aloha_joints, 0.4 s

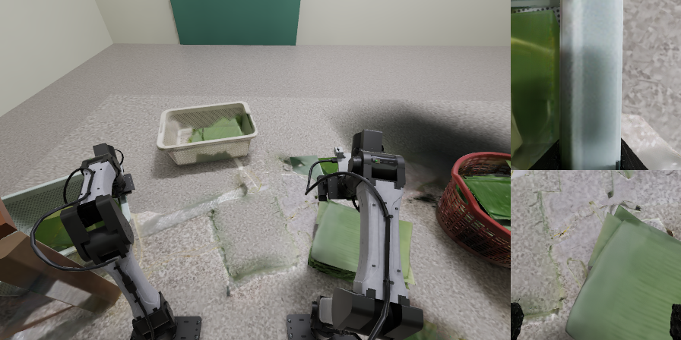R joints -13 78 99 -84 -5 -12, 279 -278 308, 47 -2 -88, -1 -100 1, 94. L joints 27 115 104 -55 -9 1, 417 474 145, 28 32 -91, 48 -86 -16, 29. Camera -120 -42 820, 69 0 -72, -1 -100 -1
[0.470, 2.013, 1.813, -0.955, -0.162, 0.020, 0.31, -0.234, 1.360, 1.736, -1.465, -0.088, -0.203, 1.00]

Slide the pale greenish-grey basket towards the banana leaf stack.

[0.471, 2.018, 1.783, -0.923, -0.144, 0.013, 0.00, -0.234, 1.360, 1.736, -1.465, -0.088, -0.203, 1.00]
